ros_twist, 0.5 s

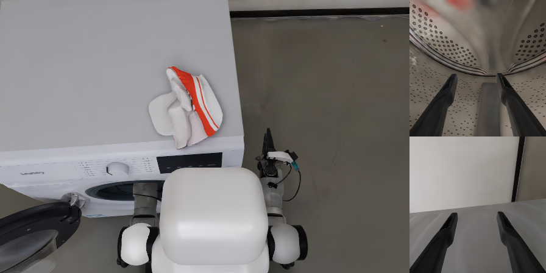R 366 -208 490, 99 -6 -10, -10 6 -99, 41. L 364 186 479, 99 -9 -14, 12 -13 98, 41. Camera -37 16 1610, 33 -1 -94, -1 -100 0

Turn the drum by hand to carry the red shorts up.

right_twist: {linear: {x: 0.000, y: 0.000, z: 0.000}, angular: {x: 0.00, y: 0.00, z: 0.00}}
right_gripper: {position: 0.041}
left_twist: {linear: {x: -0.040, y: -0.017, z: -0.115}, angular: {x: 1.25, y: 0.25, z: -0.68}}
left_gripper: {position: 0.041}
